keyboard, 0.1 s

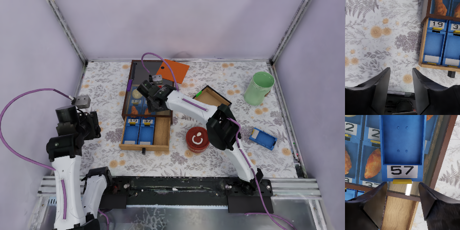R -80 854 530, -8 81 58, 99 -2 17, 55. L -332 746 363, -5 71 71, 100 -1 8, 38. Camera 966, -2 87 49, 100 2 0

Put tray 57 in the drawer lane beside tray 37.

R> x1 L> x1
